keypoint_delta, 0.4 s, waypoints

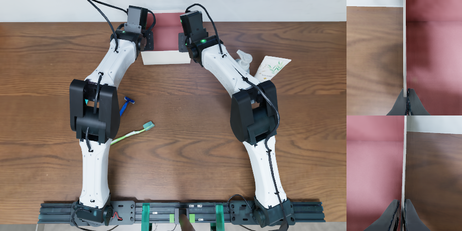R 69 707 552, -4 71 71, 100 0 5, 3. L -118 710 546, -2 78 63, 100 0 3, 3. Camera 788, 0 95 32, 100 0 0

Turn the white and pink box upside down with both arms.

R506498401509501500500500498 L504499402496500498505500499
